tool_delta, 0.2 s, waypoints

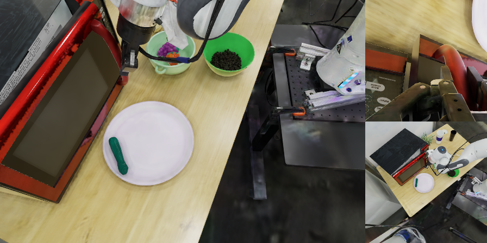R -150 497 408, -36 93 -7, 13 -2 -99, 22. Camera 637, 0 89 45, 100 0 0

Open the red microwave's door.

R537533484502498503478
